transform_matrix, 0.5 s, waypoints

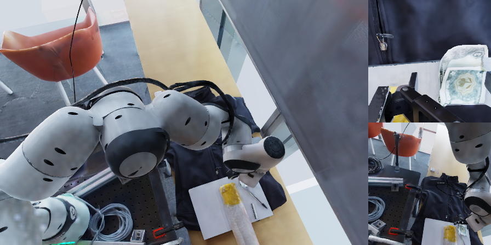R 661 5 45, -6 1 -100, 100 -6 -6, 87. Camera 370 -139 1020, 11 41 -90, 96 -26 0
matrix: 0.059 0.996 -0.061 0.661 0.998 -0.059 0.009 0.005 0.006 -0.061 -0.998 0.045; gripper: 0.087

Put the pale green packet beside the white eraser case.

matrix: 0.064 0.998 -0.028 0.676 0.998 -0.063 0.015 0.005 0.013 -0.029 -1.000 0.025
